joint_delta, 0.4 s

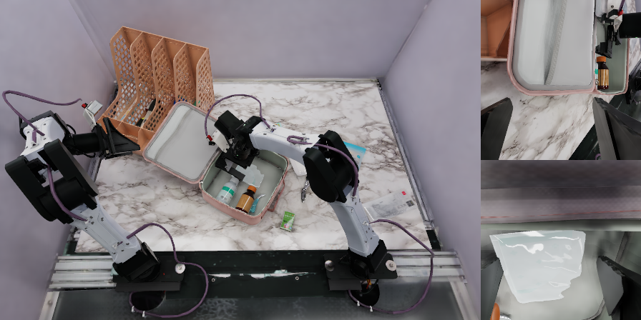R joints 46 132 105 -48 1 -18, 333 26 23, 17 17 -97, 88 -46 8, 88. L joints 36 110 84 -74 66 43, 326 367 165, 46 -78 -42, -28 -58 77, 79. Camera -114 44 854, 49 -1 -87, -1 -100 0

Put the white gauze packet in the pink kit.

R501495500501502502501 L500500500500500500499
